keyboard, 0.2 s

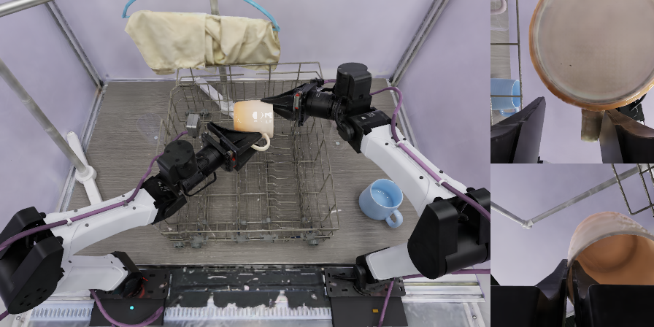R 45 521 462, -88 21 42, 0 89 -45, 5. L 11 577 389, 71 3 71, 5 -100 -1, 48. Camera 856, -1 87 50, 100 1 0

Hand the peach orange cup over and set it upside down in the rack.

R> x5 L> d1 r1
